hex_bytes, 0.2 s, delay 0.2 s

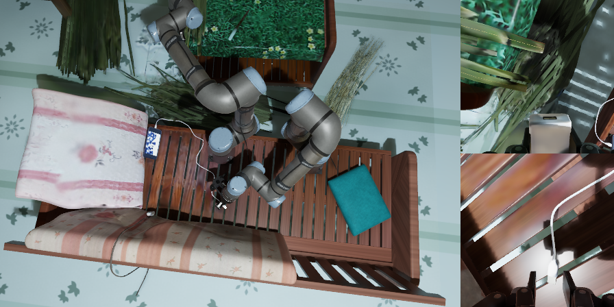R -36 1678 187, -22 97 -12, 65 23 72, 30. L -244 1425 936, -9 99 -13, 30 -10 -95, 38. Camera 1750, 0 97 25, 100 0 0

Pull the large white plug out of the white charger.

800800800800800800A7CA8872F7E88397CF87BFFD
